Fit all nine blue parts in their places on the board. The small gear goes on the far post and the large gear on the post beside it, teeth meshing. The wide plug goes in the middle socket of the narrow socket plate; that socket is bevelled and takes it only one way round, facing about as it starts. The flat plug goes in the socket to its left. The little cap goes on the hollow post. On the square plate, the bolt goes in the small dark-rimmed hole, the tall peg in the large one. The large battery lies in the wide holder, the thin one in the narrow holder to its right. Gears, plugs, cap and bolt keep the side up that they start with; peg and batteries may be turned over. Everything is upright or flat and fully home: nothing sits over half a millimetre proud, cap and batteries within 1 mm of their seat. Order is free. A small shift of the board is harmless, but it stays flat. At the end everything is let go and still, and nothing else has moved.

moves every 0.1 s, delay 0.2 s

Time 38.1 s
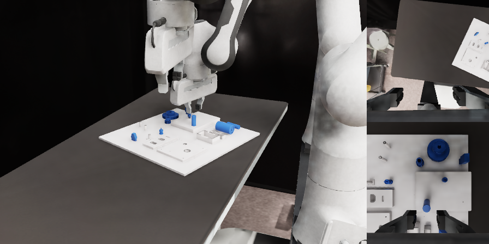C521 R509612567500600500567500574032e577471551 L494553444499600500527501596078e606469411

R499508500
R499508500
R499508500
R500508500
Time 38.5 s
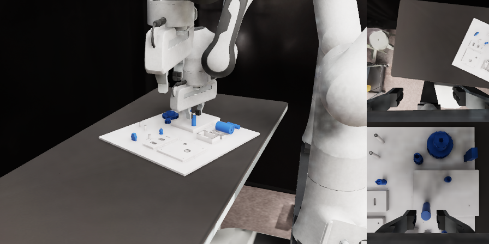C521 R509617567500600500567500574032e573474552 L494553444499600500527501596078e606469411

R500506500
R499505500
R499504500
R499503500500500500468
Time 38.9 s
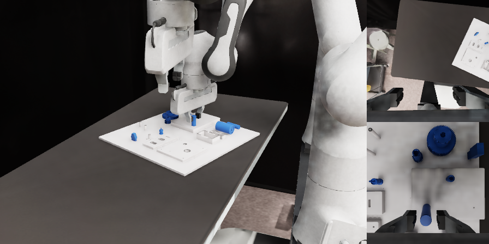C521 R509619567500600500567500574032e571475553 L494553444499600500527501596078e606469411

R500502500500500500468
R500501501500500500483
R500501500500500500486
R500501500500500500486
